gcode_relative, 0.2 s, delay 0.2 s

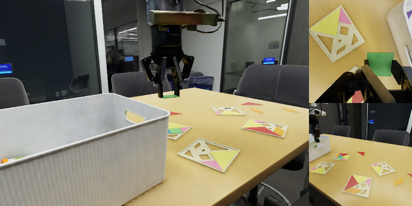R 419 289 178, -7 0 -100, 20 98 -2, 41. Camera 26 535 273, 86 -45 -26, -47 -88 -2

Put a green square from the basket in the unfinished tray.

G91 G1 X-1.0 Y-21.1 Z-3.8 A0.0 B-0.2 C-0.4 S0.6
